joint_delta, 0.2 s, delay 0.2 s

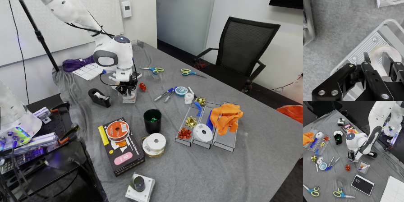R joints 7 29 -11 -128 29 153 51, 521 -39 40, -2 14 -99, 99 14 0, 27. Camera 258 -721 617, 40 63 -67, 82 -57 -5

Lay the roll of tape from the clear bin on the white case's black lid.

R487517503514503505487499
